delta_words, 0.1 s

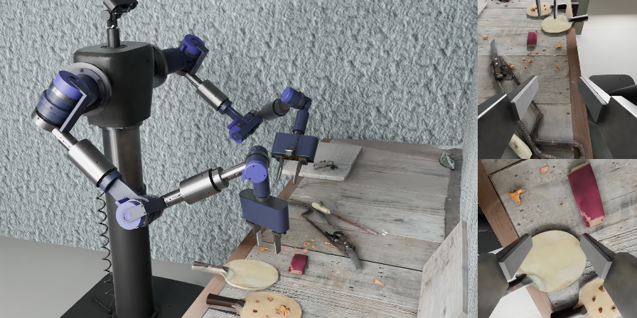R 89 802 1445, 12 98 16, 76 1 -65, 63. L 169 723 1779, -26 71 -66, -93 1 37, 53. Camera 881, 0 34 94, 100 0 0

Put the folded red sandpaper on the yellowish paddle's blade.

R right 63 up 4 away 5 ccw 17 tipright 1 open 2 L right 0 open 1
